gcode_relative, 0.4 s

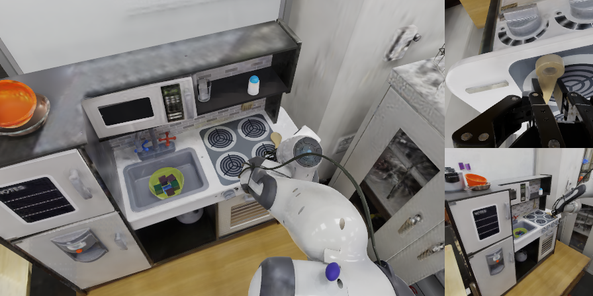R 724 -416 18, 54 -20 -82, 35 94 0, 20. Camera 224 -4 867, 57 -23 -79, -38 -92 -1

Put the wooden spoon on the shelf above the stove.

G91 G1 X-6.8 Y0.3 Z28.6 A0.0 B0.0 C0.0 S0.0
